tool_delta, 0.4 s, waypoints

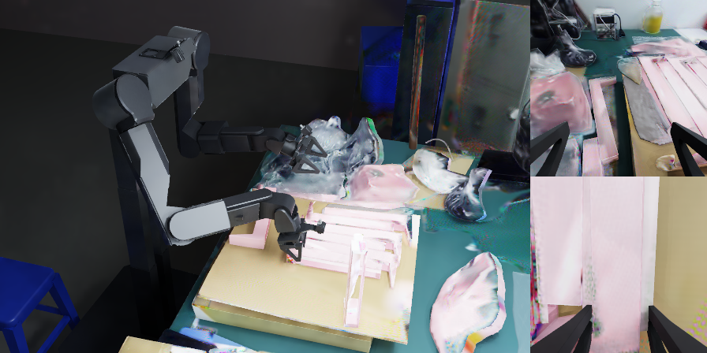R 102 1239 1407, 29 95 -6, -25 1 -97, 46. L 184 1138 1746, 89 35 -30, -32 1 -95, 99. Camera 1361, 0 56 83, 100 0 0

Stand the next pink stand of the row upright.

R598515551497499502499 L500500500
